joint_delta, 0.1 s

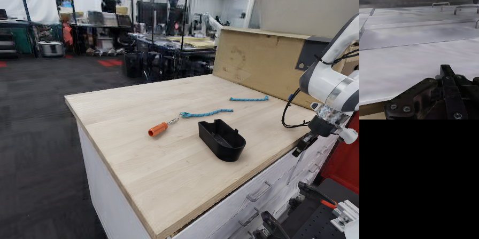R joints -30 12 -7 -155 58 159 -95, 302 -215 -62, 20 21 -96, -3 98 21, 0. Camera 103 563 385, 68 -56 -47, -59 -80 8

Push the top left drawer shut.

R495503508508526500478499
